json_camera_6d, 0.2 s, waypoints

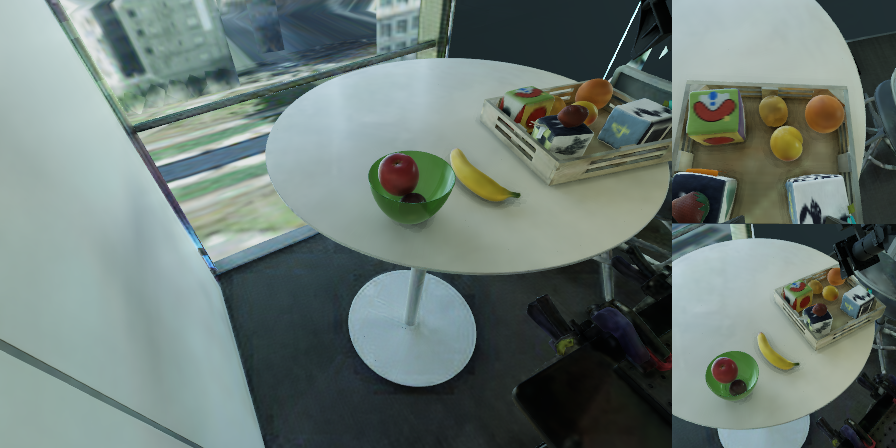R 558 -305 571, 0 9 100, 97 -24 2, 64. Camera 457, -9 -69 -72
{"arm": {"position": [0.558, -0.305, 0.571], "rotation": [-0.246, -0.965, 0.092, 0.969, -0.245, 0.022], "gripper": 0.064}}

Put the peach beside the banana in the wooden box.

{"arm": {"position": [0.557, -0.298, 0.551], "rotation": [-0.245, -0.961, 0.131, 0.969, -0.244, 0.026], "gripper": 0.065}}
